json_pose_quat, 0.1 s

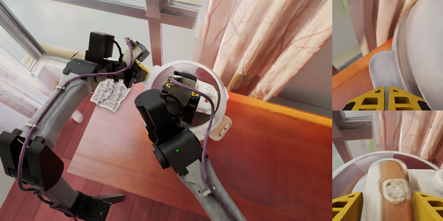R 415 31 316, 91 -6 -41, -6 -100 1, 47. L 487 179 221, 51 -62 -60, -64 -74 23, 0. Camera 151 -2 839, 34 11 -93, 31 -95 0
{"right": {"position": [0.415, 0.031, 0.316], "rotation": [0.021, 0.839, -0.023, 0.543], "gripper": 0.047}, "left": {"position": [0.487, 0.179, 0.221], "rotation": [0.249, 0.853, -0.265, 0.374], "gripper": 0.000}}

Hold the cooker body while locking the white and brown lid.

{"right": {"position": [0.414, 0.034, 0.286], "rotation": [0.035, 0.859, 0.002, 0.510], "gripper": 0.001}, "left": {"position": [0.478, 0.177, 0.195], "rotation": [0.251, 0.872, -0.258, 0.331]}}
